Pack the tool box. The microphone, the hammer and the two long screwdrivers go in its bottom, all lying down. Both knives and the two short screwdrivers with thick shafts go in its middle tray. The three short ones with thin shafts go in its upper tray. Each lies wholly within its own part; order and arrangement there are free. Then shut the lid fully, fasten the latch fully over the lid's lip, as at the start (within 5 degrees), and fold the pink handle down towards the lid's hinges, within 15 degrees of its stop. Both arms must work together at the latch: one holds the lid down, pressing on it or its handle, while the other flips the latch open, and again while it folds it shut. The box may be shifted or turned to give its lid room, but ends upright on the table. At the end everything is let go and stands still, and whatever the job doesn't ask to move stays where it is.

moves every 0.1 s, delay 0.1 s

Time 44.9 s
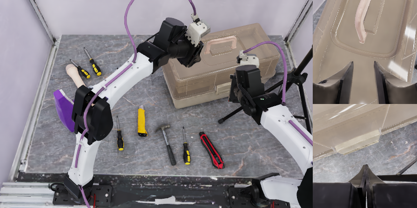C560 R565694378507563578600499493000 L537680407577546545551499414030

L498512498497500502500
L498512498497500502500
R497501510 L498512498497500502500
R494502520 L498512498497500502500
R491503529 L498512498497500502500
R489506533 L498512498497500502500
R492505525 L498512498497500502500
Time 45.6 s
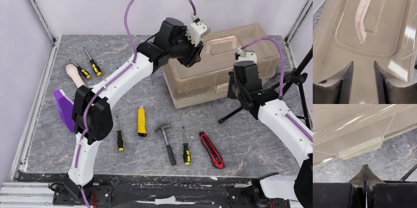C560 R564694382507563577600498493000 L537680407577546545551499414030

R494505520 L498512498497500502500
R495505516503500500500 L498512498497500502500
R496508514503500500500 L498512498497500502500
R496511513 L498512498497500502500
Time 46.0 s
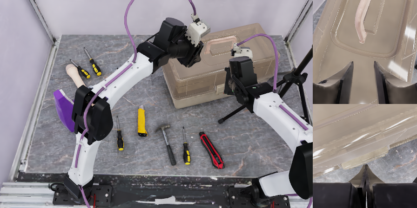C560 R562696387507564577600498493000 L537680407577546545551499414030

R498512509 L498512498497500502500
R499514505 L498512498497500502500
R500516502 L498512498497500502500
R501520499 L498512498497500502500
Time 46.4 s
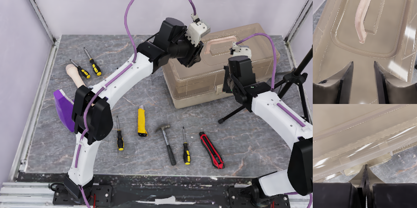C560 R562696389506562579600500493000 L537680407577546545551499414030

R501521498 L498512498497500502500
R501521497 L498512498497500502500
R502521496497500498500 L498512498497500502500
R502520495497500498500 L498512498497500502500
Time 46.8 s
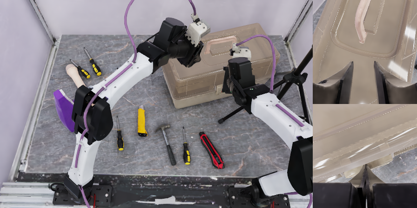C560 R561697390506560580600500492000 L537680407577546545551499414030

R502520494496500498500 L498512498497500502500
R502520494496500498500 L498512498497500502500
R502520494495499498500 L498512498497500502500
R502520493495499498500 L498512498497500502500
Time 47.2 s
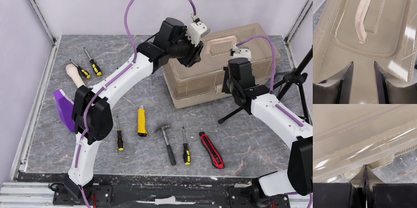C560 R561697390506559581600501492000 L537680407577546545551499414030

R502519493495499498500 L498512498497500502500
R502519493494499497500 L498512498497500502500
R502519493494499497500 L498512498497500502500
R502519493493499497500 L498512498497500502500
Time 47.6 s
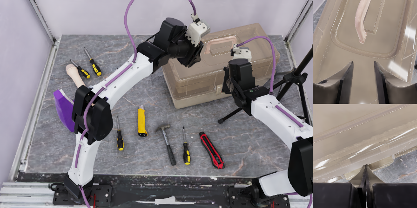C560 R561697391506557582600501492000 L537680407577546545551499414030

R502519493493500497500 L498512498497500502500
R502519493493500497500 L498512498497500502500
R502519493493500497500 L498512498497500502500
R503523491493499497500 L498512498497500502500
R504526490493499497500 L498513498497500502500
R505528486493499497500 L498512498497500502500
R506530483492499497500 L498512498497500502500
R507530479491500497500 L498512498497500502500
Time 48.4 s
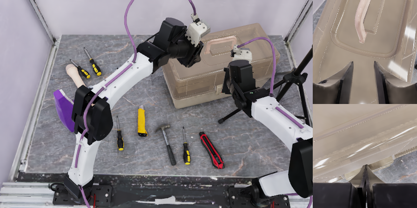C560 R561697391505555583600502492000 L537680407577546545551499414030

R508530475490499496500 L499512498497500502500
R508527473488499496500 L498512499497500502500
R509523471487499495500 L498512499497500502500
R509518471486499495500 L498512498497500502500
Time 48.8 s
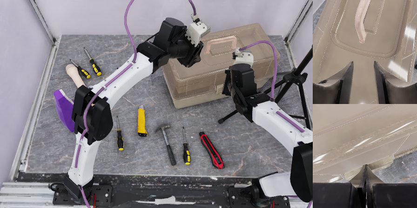C560 R562697390505551586600504492000 L537680407577546545551499414030

R509512471486499495500 L499512498497500502500
R508507472487499495500 L499512498497500502500
R507503475488499496500 L498512499497500502500
R505499481491499497500 L498512499497500502500
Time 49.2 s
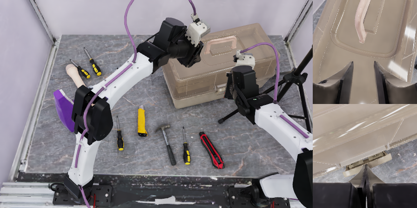C560 R563698384506557582600501492000 L537680407577546545551499414030

R503494488494499498500 L499512498497500502500
R501487493 L498513498497500502500
R500480496 L498512499497500502500
R499474499504499501500 L499512498497500502500
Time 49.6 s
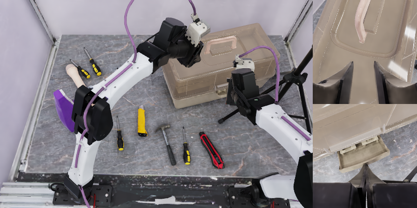C560 R565702379508565575600497492000 L537680406577546545551499414030

R499470500505499502500 L499512499497500502500
R498469502506499502500 L498512499497500502500
R497472504506499502500 L499512498497500502500
R497475505506499502500 L499512499497500502500
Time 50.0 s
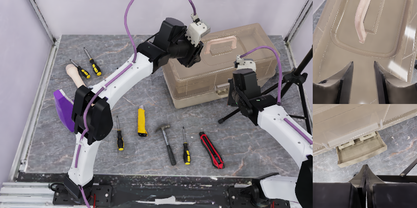C560 R565700377508566575600497492000 L537680406577546545551499414030

R497478506505499502500 L498512499497500502500
R497478506506499502500 L499512499497500502500
R496477506506499502500 L499512499497500502500
R496479506506499502500 L498512499497500502500
